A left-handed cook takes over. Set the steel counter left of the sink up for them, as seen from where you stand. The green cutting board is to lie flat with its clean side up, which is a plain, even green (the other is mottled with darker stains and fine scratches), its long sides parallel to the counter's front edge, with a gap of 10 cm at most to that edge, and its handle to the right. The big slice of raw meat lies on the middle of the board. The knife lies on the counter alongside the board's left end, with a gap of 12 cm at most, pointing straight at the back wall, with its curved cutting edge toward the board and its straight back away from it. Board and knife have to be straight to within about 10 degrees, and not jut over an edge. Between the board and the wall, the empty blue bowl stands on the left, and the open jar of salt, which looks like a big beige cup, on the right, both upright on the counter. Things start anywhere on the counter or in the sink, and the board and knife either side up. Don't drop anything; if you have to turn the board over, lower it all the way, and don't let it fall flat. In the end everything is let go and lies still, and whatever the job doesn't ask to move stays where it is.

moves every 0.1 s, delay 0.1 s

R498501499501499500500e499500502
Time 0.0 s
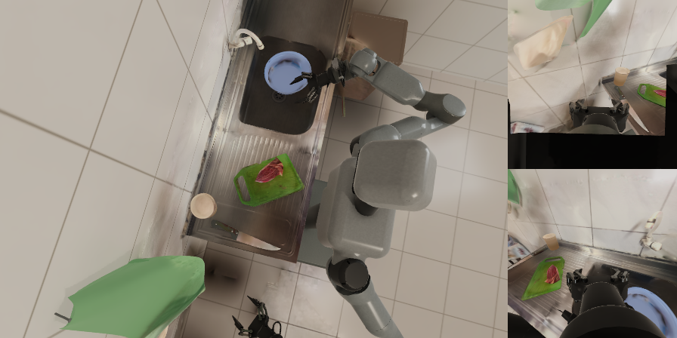C579 R537809386419557484481501598090e680771350 L488805180436557552561496579089e622773140

R492503497504496500500e496500509
R482505493507492500500e491500519
R472507487511487500500e485500529
R464509480515482500500e479500537
R457509472517478501500e473499543
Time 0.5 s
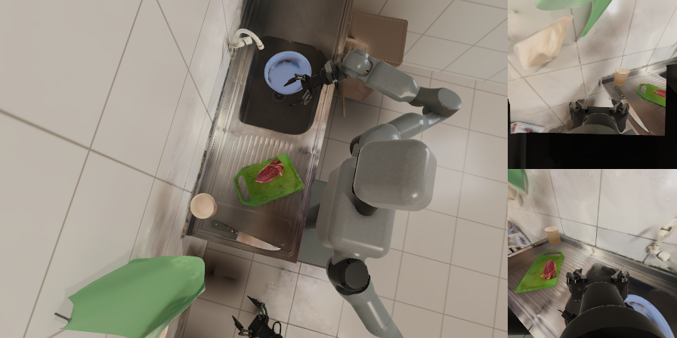C579 R530812384422559482469488594090e676771358 L488805180436557552561496579089e622773140

R452509464520474503500e466497547
R450510456523470504500e459494550
R450510446524467504500e451491552
R453510437525463505500e443488552
R458511428527459507500e436485549
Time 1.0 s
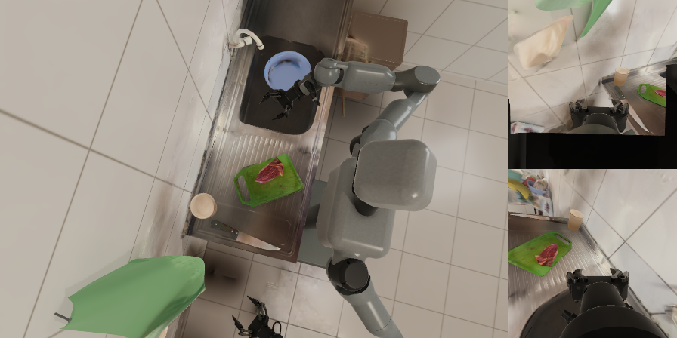C579 R509819364430565470432454557090e657768380 L488805180436557552561496579089e622773140

R466513422527457507500e430481544
R476516418527455507500e425477538
R487520418528452508500e421473531
R500524421527451507500e420469523
R513530426526451505500e419468514
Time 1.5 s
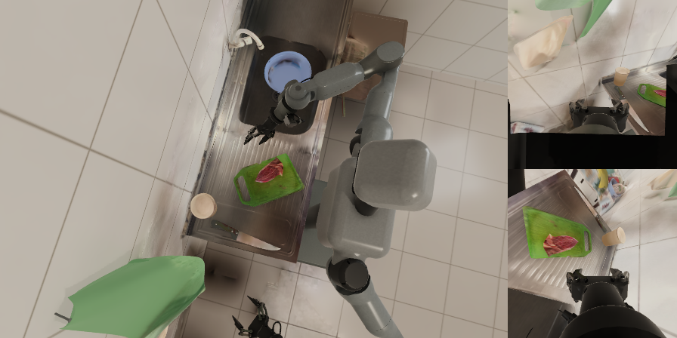C579 R498828328449575458430436469090e624757399 L488805180436557552561496579089e622773140

R521532438526451504500e420465506
R527532452526452504500e423463498
R531533465525454503500e428464490
R534533478524456501500e434465484
R532530490523460500500e440467480
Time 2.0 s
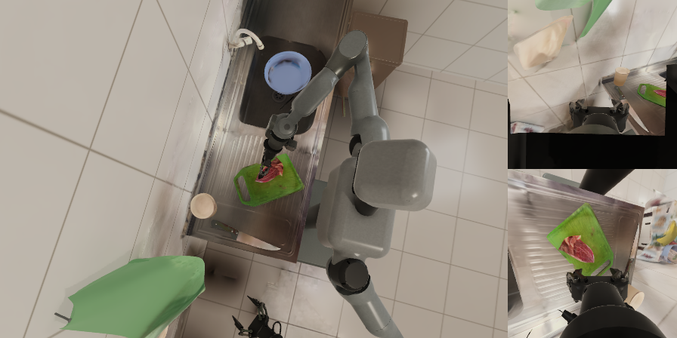C579 R512846307477591466490463408090e588742400 L488805180436557552561496579089e622773140

R528526500522464500500e447470477
R525521506519468499500e455473476
R520517510517473499500e463477477
R514513511514479499500e471482480
R510508509510485499500e479487485
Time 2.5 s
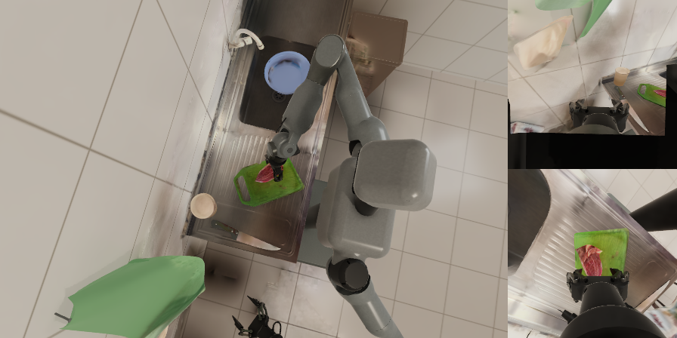C579 R524857311491599490543495410090e566729390 L488805180436557552561496579089e622773140

R505504506506491500500e488492490
R503502502502496500500e495496496
R502501500
R501500500
hold
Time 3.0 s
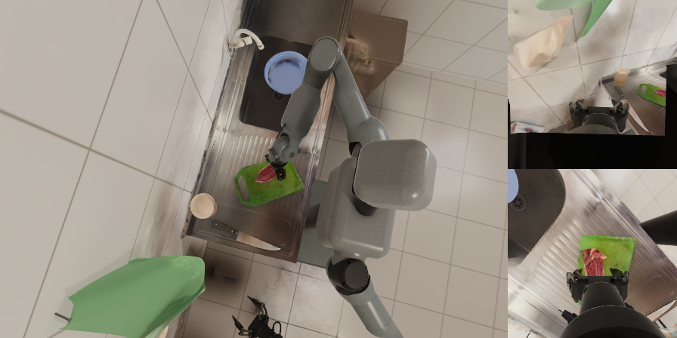C579 R525859314492600496552501415090e561726386 L488805180436557552561496579089e622773140

hold
R500502500
R499503500
R499505500501501500500e489487487
R498505499e486483484
R499503502
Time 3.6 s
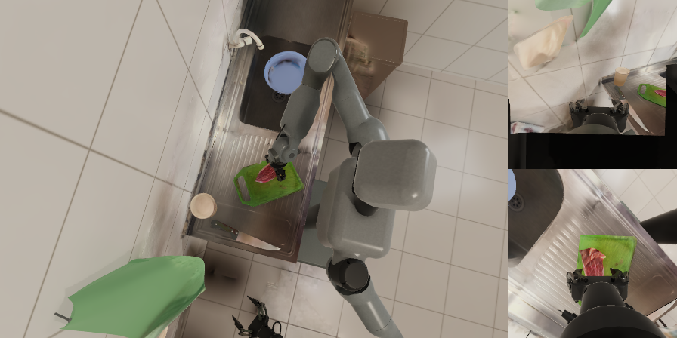C579 R525860313492600496552501414090e559724385 L488805180436557552561496579089e622773140

R499503501
R499504500e493490490
R499506500e491488488
R498505503
R499505502
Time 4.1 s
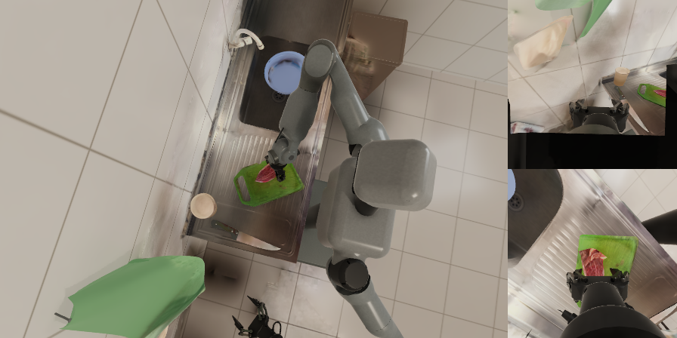C579 R525862314492600497552502414090e556719380 L488805180436557552561496579089e622773140

R499505501
R500506500e492493490
R500506500e491491488
R499504502
R499503501
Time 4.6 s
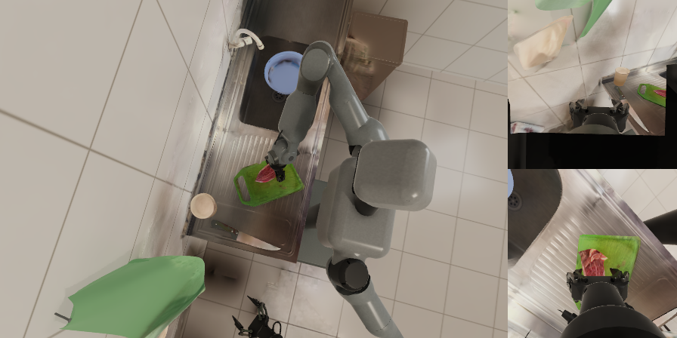C579 R525865314492600497552502414090e553718377 L488805180436557552561496579089e622773140

R499504500
R500504500
R500504501e495496493
R499504501e494495492
R499504502
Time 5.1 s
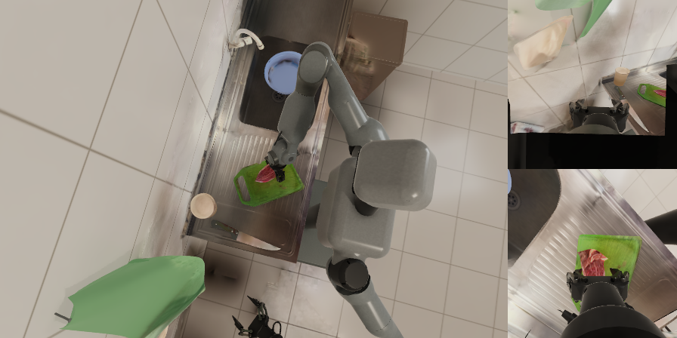C579 R525866314492600497552501414090e551717375 L488805180436557552561496579089e622773140

R498503501
R499504500
R500504500
R500504500
R500504500
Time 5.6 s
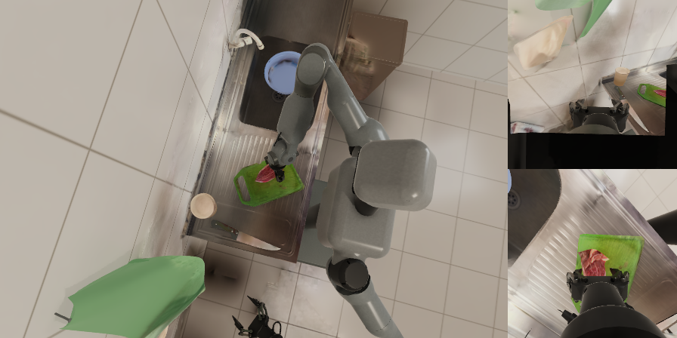C579 R525868314492600497552502415090e550717374 L488805180436557552561496579089e622773140

R500504500
R500504500
R499504501e496499496
R500500500
R500500500500500500495
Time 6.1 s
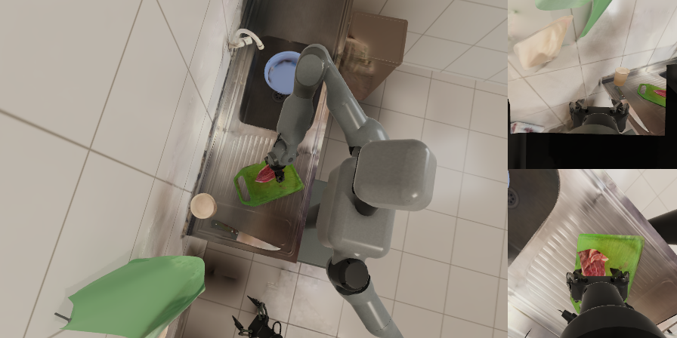C579 R525868313492600497552502415091e549718374 L488805180436557552561496579089e622773140

R500501499500500500495
hold
hold
hold
hold
R500499500500500500460
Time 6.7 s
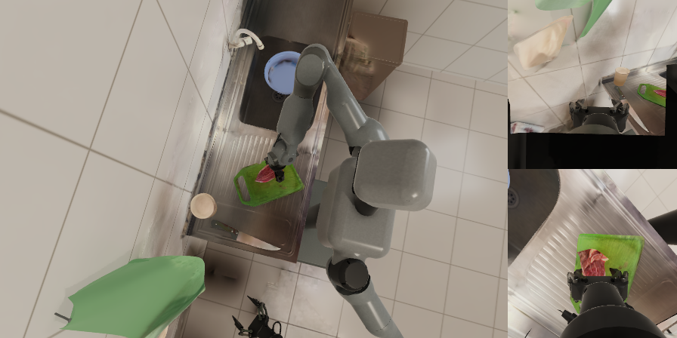C579 R525868313492600497552502415088e549718374 L488805180436557552561496579089e622773140

R500498500500500500460
R499497503501501500460
R501497503501501500460
R500497501500500500460
R500500500500500500460
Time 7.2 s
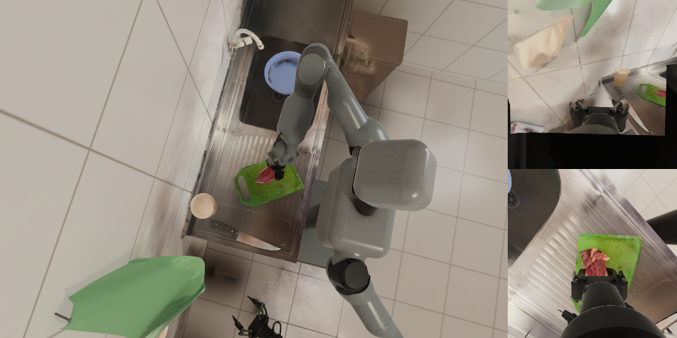C579 R525867313492600497552502415067e550717374 L488805180436557552561496579089e622773140

hold
R499502500
R499503500
R498504500
R500500500
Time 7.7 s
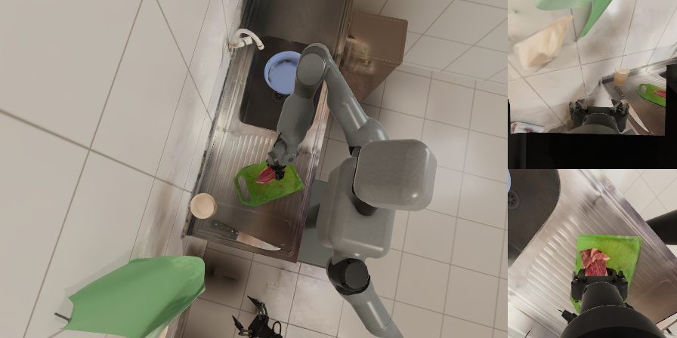C579 R525867313492600497552502415067e550717374 L488805180436557552561496579089e622773140

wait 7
R500499500
R500497500
R500493500
R500489499
R496485499499507500490
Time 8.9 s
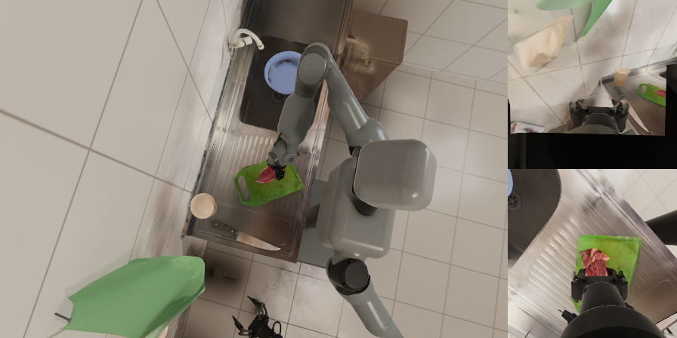C579 R526866314492600498552502414067e550716374 L488805180436557552561496579089e622773140

R493483498499515500490
R493488498500510501490e504490497
R496494498
R499498498
hold
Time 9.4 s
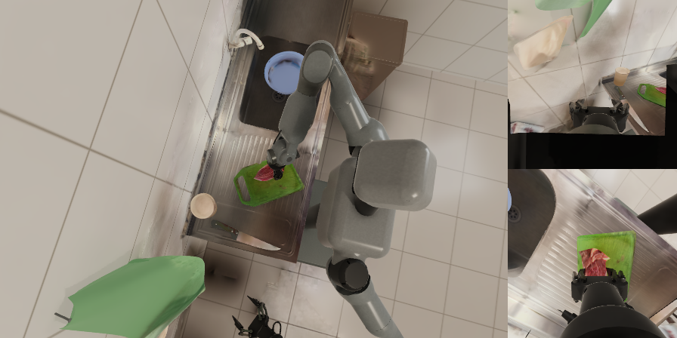C579 R524861314492600499540502408067e553713374 L488805180436557552561496579089e622773140

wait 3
R488500506499504501490e505506508
R460501527499516502490e514522526
R435504561499530503490e528541543
R433508589499537502490e540551550
R455512599499537499490e543549543
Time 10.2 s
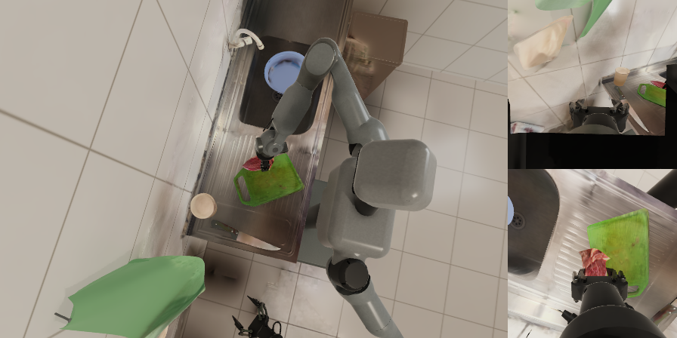C579 R508862329490599501516503401067e559721383 L488805180436557552561496579089e622773140

R479511576499527498490e533534528
R494507536499513499490e517516513
R500502508499503500490
hold
hold
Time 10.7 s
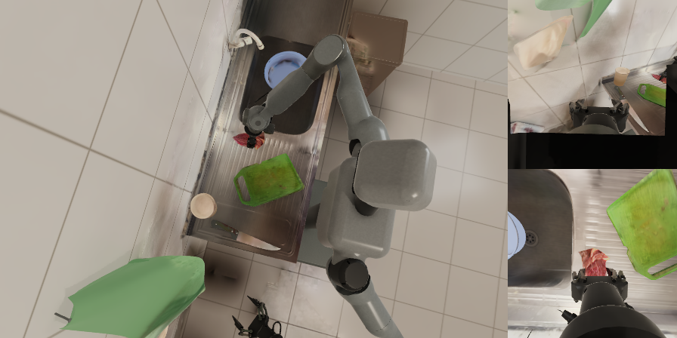C579 R500865352492600503486502401067e570733393 L488805180436557552561496579089e622773140

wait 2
R500502500
R500504500
R500506500
R499506501
R499505501e493494495
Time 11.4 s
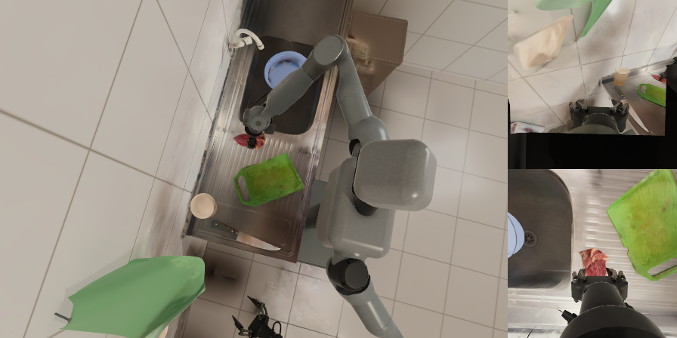C579 R500866352492600502486501401067e570734393 L488805180436557552561496579089e622773140

R499504501e493491494
R499503503
R498504503
R498504503
R500503502
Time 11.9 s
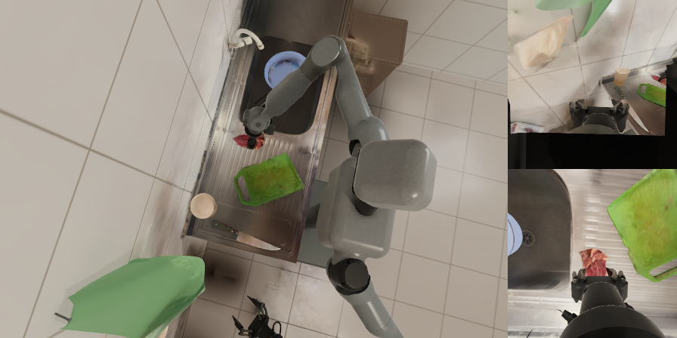C579 R500868352492600502486501401067e568732392 L488805180436557552561496579089e622773140

R500502502e497496497
R500501502e497496497
R499500502
R498500501
hold
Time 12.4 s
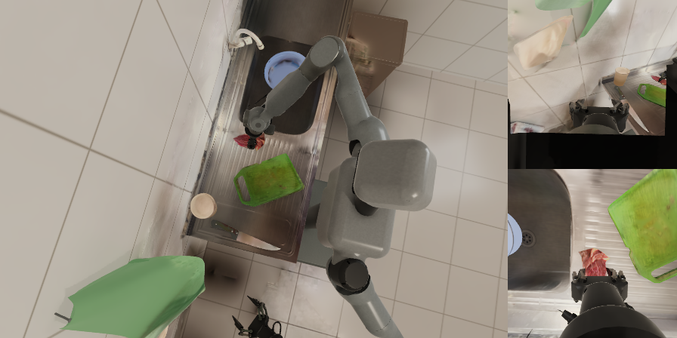C579 R500869352492600502486501401067e567732391 L488805180436557552561496579089e622773140

hold
hold
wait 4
R500500500501501500516
R500500500501501500516
R501500500500500500514
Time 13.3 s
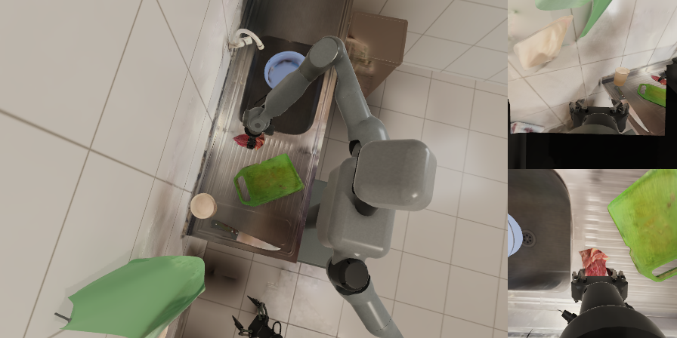C579 R500869352492600503485502401073e566731391 L488805180436557552561496579089e622773140

hold
hold
hold
hold
R500492500
R500484500
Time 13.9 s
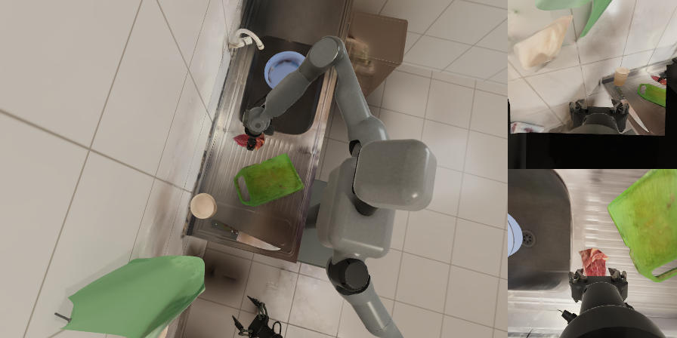C579 R500869352492600503485502401081e567731391 L488805180436557552561496579089e622773140

R499473500499506504500
R498466500498513509500
R500477499498509506500
R501492499499502502500e508495501
hold
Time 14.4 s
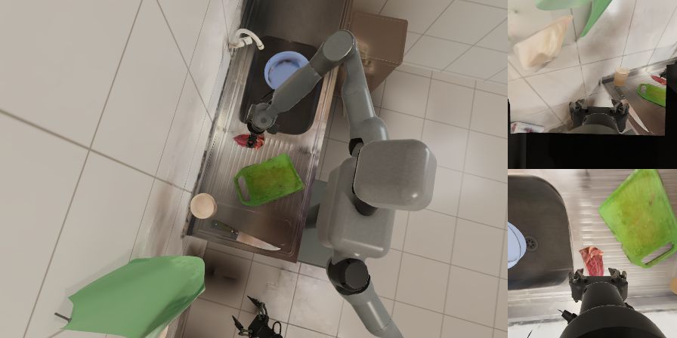C579 R499858352485599503474499403081e576728394 L488805180436557552561496579089e622773140

hold
hold
hold
R500500497498500500500e502503502
R502499491495501501500e509511507
R504498484492503502500e519523513
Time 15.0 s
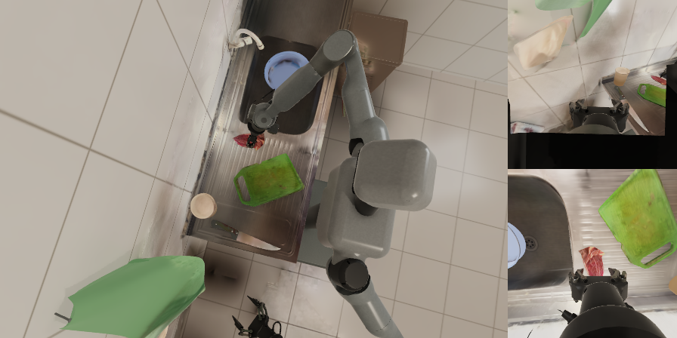C579 R499858351485599501475497403081e577729394 L488805180436557552561496579089e622773140

R507496481489504502500e530535517
R508492485487506503500e542542518
R508487496487509505500e554545516
R510482510488511507500e565545511
R514479527491514508500e574541504
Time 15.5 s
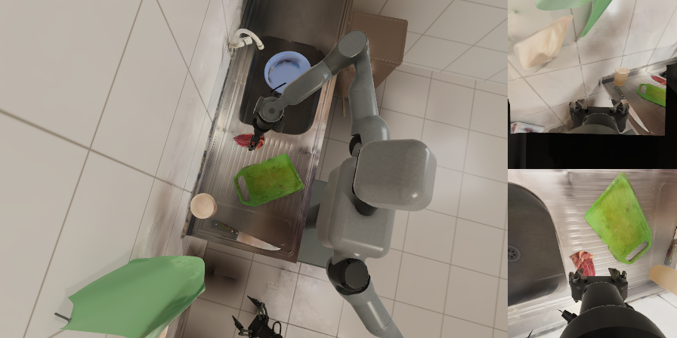C579 R501852344477596485467478408081e595745401 L488805180436557552561496579089e622773140

R521477545495516507500e579533496
R528476558499517506500e580523488
R534476567503518506500e578513481
R540477569506517504500e573504476
R544478566508515502500e563497474
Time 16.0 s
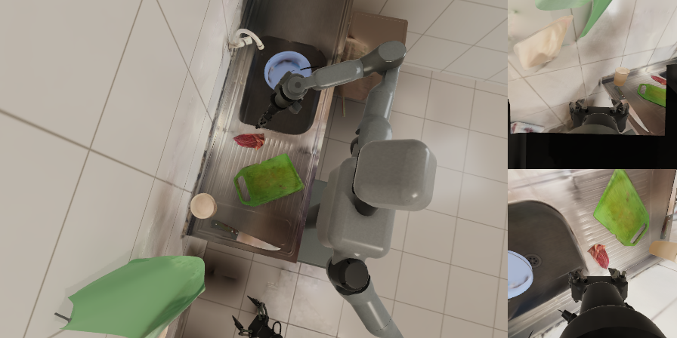C579 R512840368462592491449471419081e630758397 L488805180436557552561496579089e622773140

R541479557509513501500e552493474
R535483544508510500500e538491478
R523489526505506500500e523493486
R512496512502503500500e511497493
R505500503
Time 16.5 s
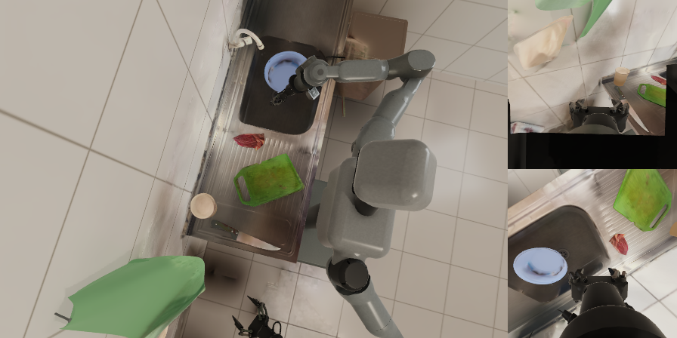C579 R526832390460591508436478426081e650755388 L488805180436557552561496579089e622773140

R502501501
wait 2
L499500502e498500499
L495499507501502500500e493499496
L490498516502504500500e485499491
L484497522503505501500e478498487
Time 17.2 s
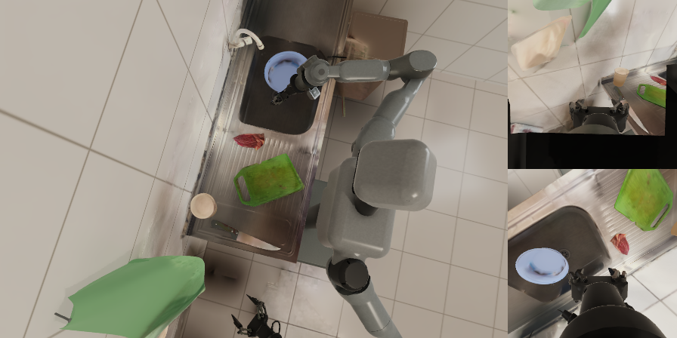C579 R527832390460591508436479426081e651755387 L486805182437556553562495578089e620772138

L481496529504506501500e471497484
L479496537504508500500e464496482
L477496544504509499500e455494480
L477497549504510498500e449492481
L478498555504511498500e444489483
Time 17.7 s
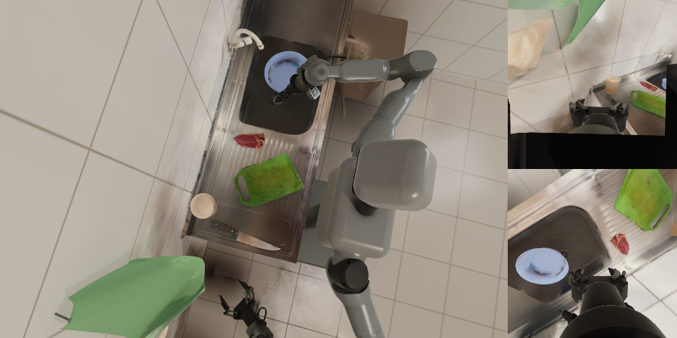C579 R527832390460591508436479426081e651755387 L476802200445552565572490569089e602770130

L480499560504511497500e439487486
L484501564503512496500e434484490
L487504566502512495500e430481495
L491507568500511494500e428479502
L496511568498511493500e427476509
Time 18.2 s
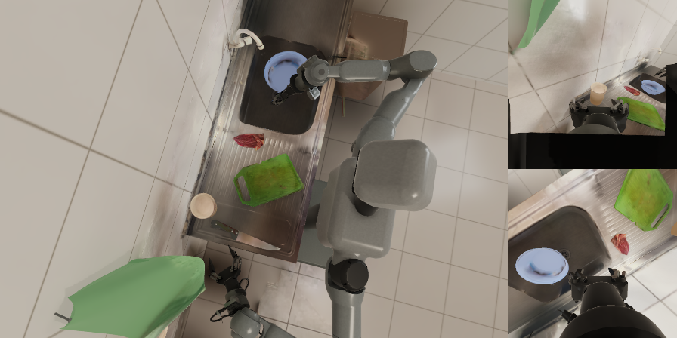C579 R527832390460591508436479426081e651755387 L469802233463551577583481552089e569762126

L502514567497511493500e427473516
L506518565495510493500e429472523
L510523561492509493500e431468531
L513526557491509494500e434467538
L516530550489508494500e440467544
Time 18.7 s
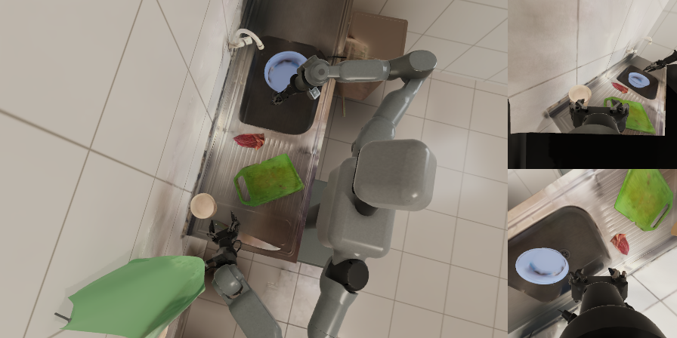C579 R527832390460591508436479426081e651755387 L472810267484561578588474539089e533747137

L517533543487507495500e446466550
L518534536486506496500e452467554
L517535529485505498500e459468557
L515535523485505499500e466470559
L514534517485504500500e473472560
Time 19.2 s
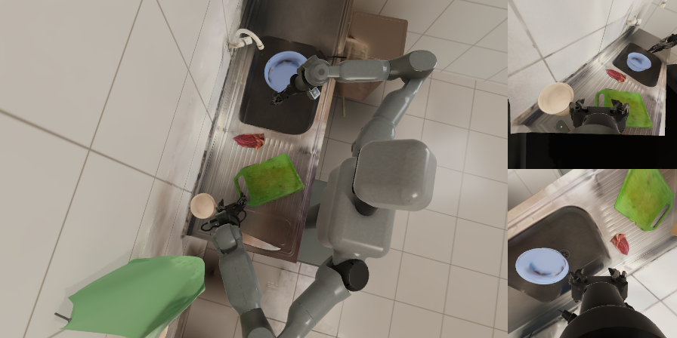C579 R527832390460591508436479426081e651755387 L482828287497578562590476535089e508731163

L510532510484503502500e479475558
L508529505485503503500e485478556
L506526502486503504500e490480552
L503523499487502504500e494483548
L502519498489501504500e497486543
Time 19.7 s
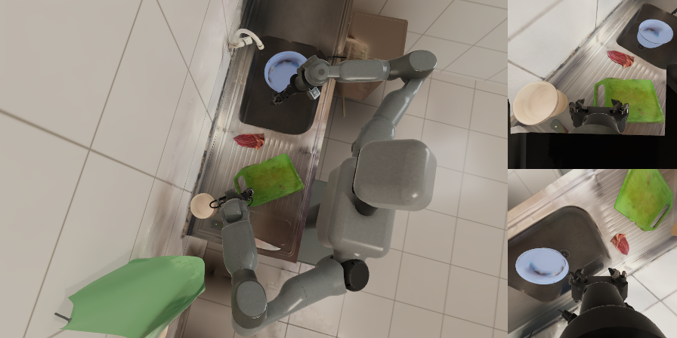C579 R527832390460591508436479426081e651755387 L488844291497592540593488535089e498719191

L499516497491501504500e499489536
L499512497493501503500e500492528
L497508497495500503500e501494520
L497504498497500502500e501496512
L498501499e500499505
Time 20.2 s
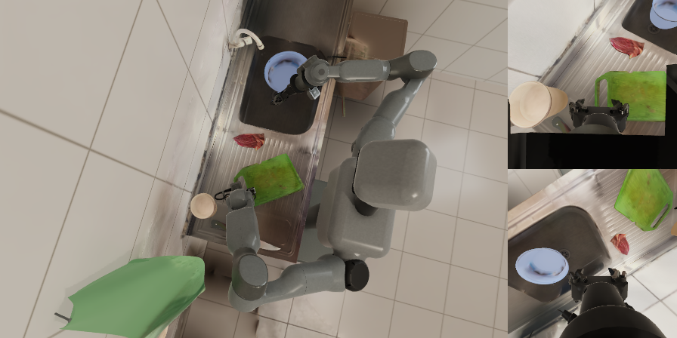C579 R527832390460591508436479426081e651755387 L488851290492596528594498534089e498715206

hold
hold
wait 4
L500502500500500500460
L500504500500500500460
L500505500500500500467
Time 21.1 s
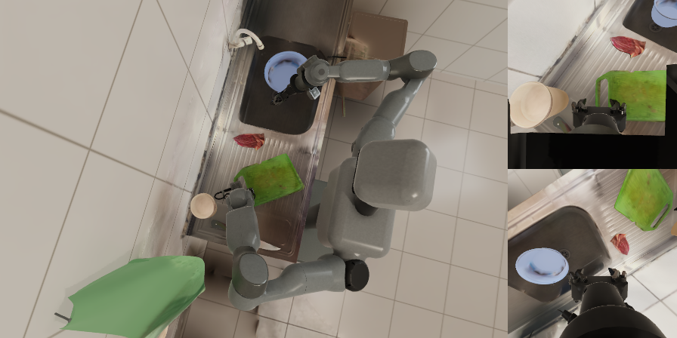C579 R527832390460591508436479426081e651755387 L488851290492596527594498534070e498715207

L500505500500500500487e501497509
L500505500e501497510
L499505499
L499505500
L500506500
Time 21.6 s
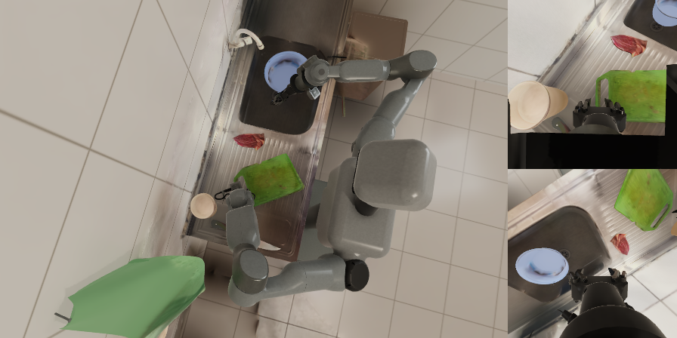C579 R527832390460591508436479426081e651755387 L487853290492596527594498534047e498714210

L500506500
L500506500
L500505500
L500505500
L500505500
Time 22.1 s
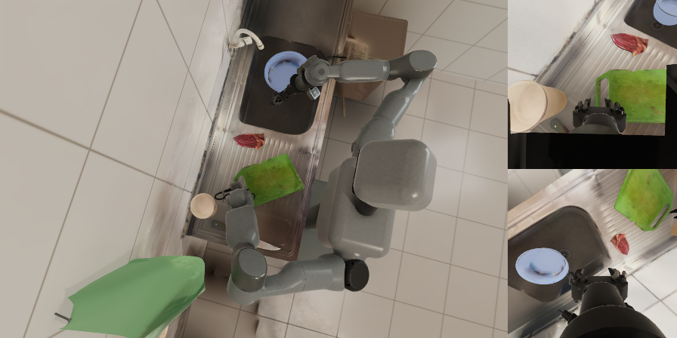C579 R527832390460591508436479426081e651755387 L488855290492596527594498534047e497716211

L500506500
L500506499
L500506499
L500505500
L500505500
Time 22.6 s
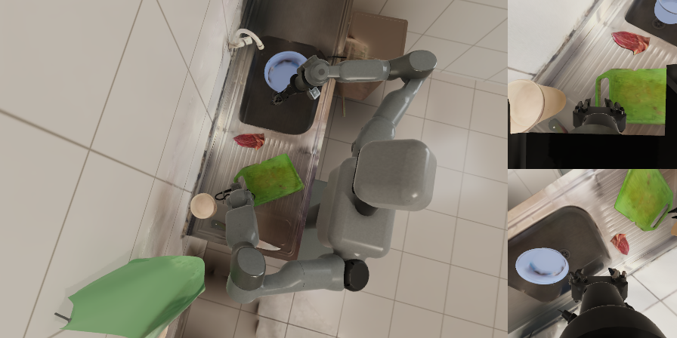C579 R527832390460591508436479426081e651755387 L488858290492596527594498534047e496717211

L500506500
L500506500
L500506500
L499505500
L500505499
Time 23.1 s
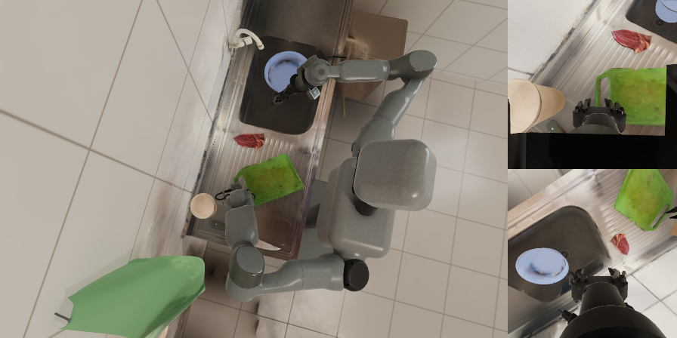C579 R527832390460591508436479426081e651755387 L487860290492596527594498534047e496719212

L500505500
L500506500
L500506500
L500506499e497508497
L500504499e497508497
